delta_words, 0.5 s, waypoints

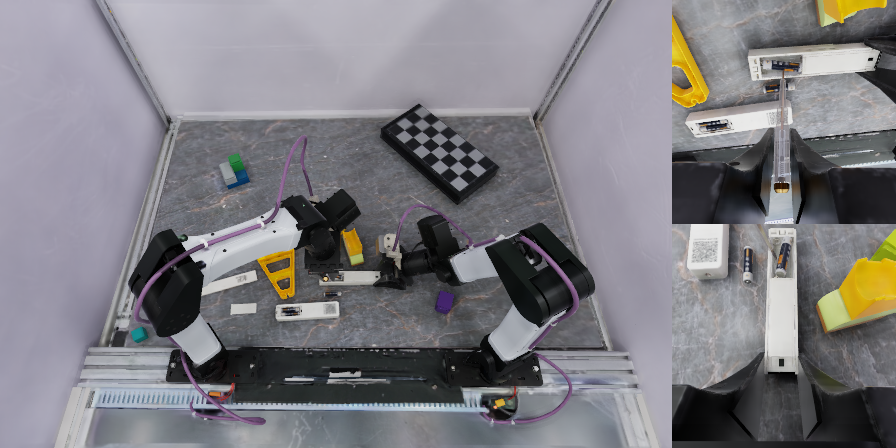R 74 932 372, -90 44 0, 0 0 100, 29. L -39 851 348, 12 98 15, 99 -11 -4, 13. Camera 953, -2 87 49, 100 3 0

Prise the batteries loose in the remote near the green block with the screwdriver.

R right 0 tipaway 0 close 11 L left 4 up 3 near 8 tipnear 1 close 13
